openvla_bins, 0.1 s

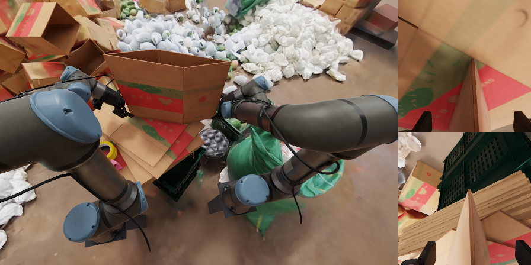R 68 -114 939, -71 38 59, 7 88 -48, 87. L -351 -124 898, 57 36 74, -7 -88 47, 88. Camera 1569, 9 -48 -87

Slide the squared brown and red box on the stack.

127 128 127 129 128 127 254 129 127 127 128 128 127 255
